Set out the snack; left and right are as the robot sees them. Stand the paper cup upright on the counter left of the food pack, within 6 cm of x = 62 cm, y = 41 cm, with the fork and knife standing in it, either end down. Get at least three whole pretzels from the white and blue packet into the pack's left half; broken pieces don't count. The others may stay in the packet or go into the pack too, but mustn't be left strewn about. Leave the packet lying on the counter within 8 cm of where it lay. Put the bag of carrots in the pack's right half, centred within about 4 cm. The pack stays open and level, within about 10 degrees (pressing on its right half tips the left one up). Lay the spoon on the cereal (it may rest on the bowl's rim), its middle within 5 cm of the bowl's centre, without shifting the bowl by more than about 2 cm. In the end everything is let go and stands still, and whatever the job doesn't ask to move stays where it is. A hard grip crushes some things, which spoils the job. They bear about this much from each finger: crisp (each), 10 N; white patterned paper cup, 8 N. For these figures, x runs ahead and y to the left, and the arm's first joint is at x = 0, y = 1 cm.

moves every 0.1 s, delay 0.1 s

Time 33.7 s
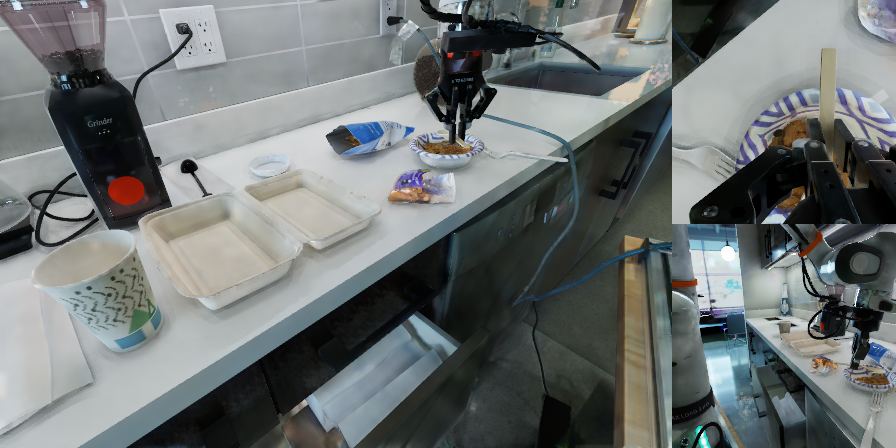C534 R554562406502599483400501497010e603435326

R495502512
R495501511
R494502511
R494503511
R494502511
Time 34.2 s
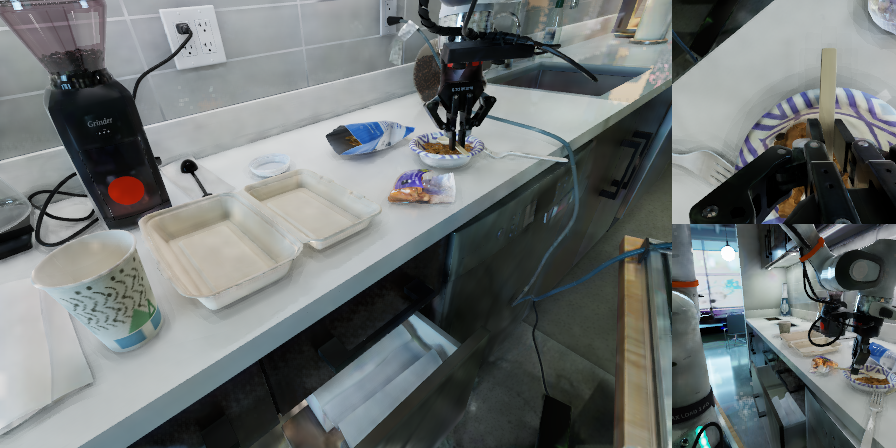C534 R555566406502599483400501497010e601436328

R494500511501501501514
R494497511501501501512
R494495511501501501512
R493493511502501501505
R493493511
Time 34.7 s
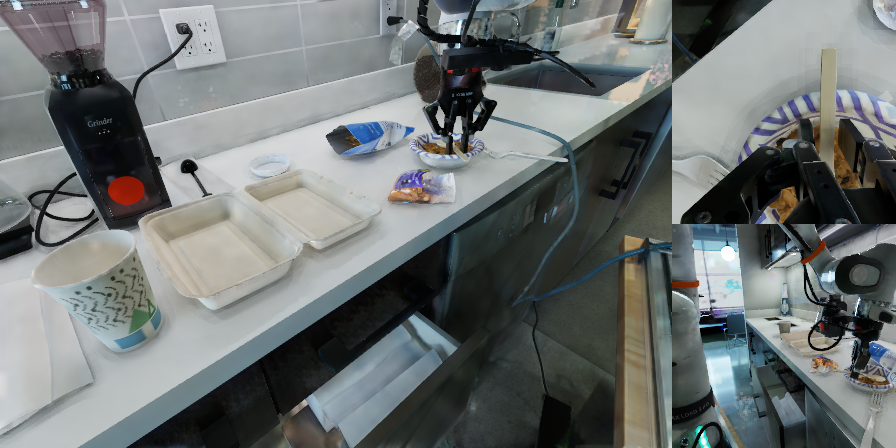C534 R555568406502598482400501497022e601437329

R493493510
R494494508
R496496505
R498499501
hold
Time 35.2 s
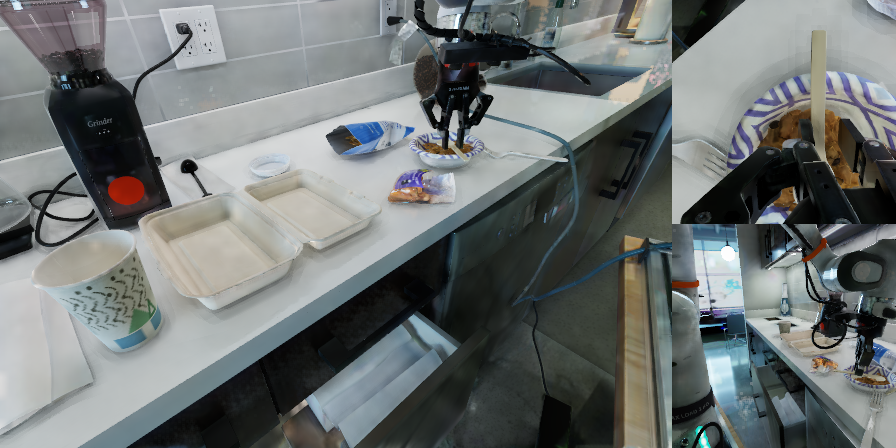C534 R554566409500599485400500498022e600437329

R500502498
hold
hold
hold
hold
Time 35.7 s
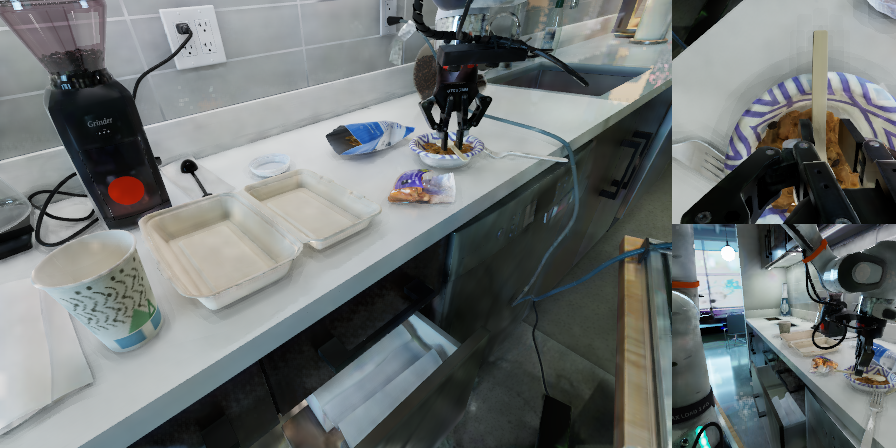C534 R553567409501599484400500498022e600437329

hold
hold
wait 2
R500485501
R499471502500499501500
R495466514498495505500
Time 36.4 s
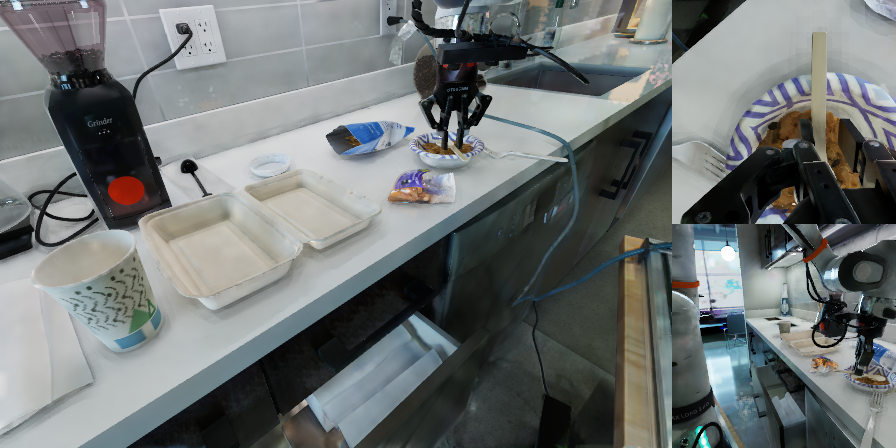C534 R553565409501599483400501498022e600437329

R491465526497491509500
R491472530497489510500
R490481538496487512500
R488490543496486512500
R488496543496486512500
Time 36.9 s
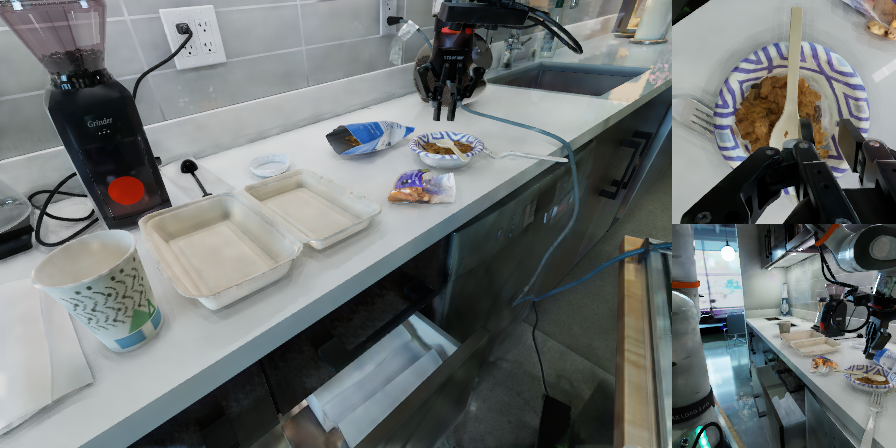C534 R549553417491598480401489489022e600437331

R487498547496486512500
R486497549497485513500
R486497546497486512500
R485497548498486513500
R484498549498485514500
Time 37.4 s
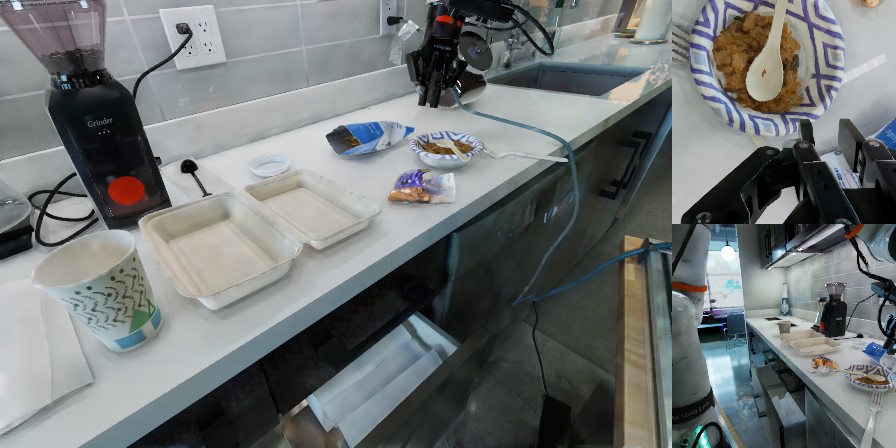C534 R544550431480594473407473475022e595444343

R486499544498487513500
R486504547499486514500
R485508549499485516500
R488509542499488514500
R489514541500489514500
